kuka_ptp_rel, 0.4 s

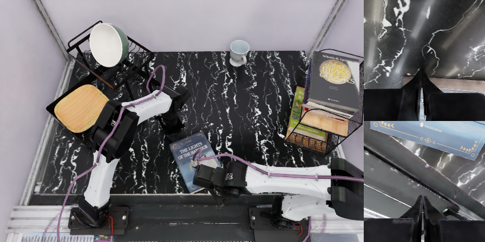R joints 75 75 44 -50 10 35, 60 -108 64, 22 12 -97, 62 -78 4, 0. L joints -36 125 91 -57 -2 -63, 302 57 13, 2 3 -100, 45 -89 -2, 0. Camera -172 10 975, 50 1 -86, 1 -100 -1

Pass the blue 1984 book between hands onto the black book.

L: PTP_REL {A1 -0.97, A2 -1.21, A3 -2.16, A4 -1.23, A5 0.07, A6 -5.88}
